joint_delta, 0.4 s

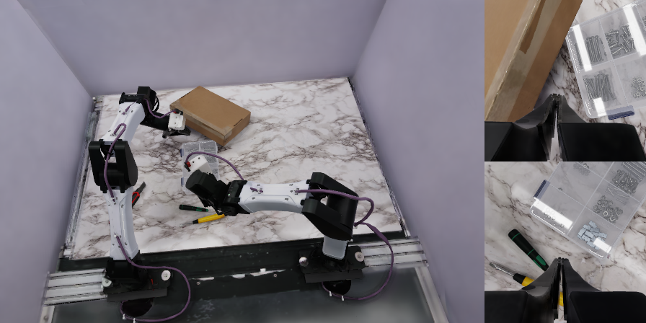R joints 65 103 66 -7 22 20, 241 81 93, 61 42 -67, 57 -82 0, 0. L joints -5 142 125 -69 58 103, 491 140 86, -5 -84 -53, -94 22 -26, 0. Camera -129 -25 949, 48 -3 -88, -9 -100 -2

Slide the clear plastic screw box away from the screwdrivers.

R481565429638481484500 L494494367640507492500
